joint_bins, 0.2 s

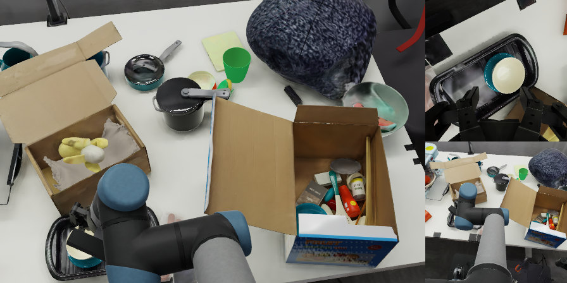R joints -174 -96 130 -135 -73 -147, 398 250 131, 14 32 -94, 40 85 35, 57. Camera 3 67 1052, 54 -7 -84, -12 -99 0

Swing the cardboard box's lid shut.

128 128 128 128 128 128 190
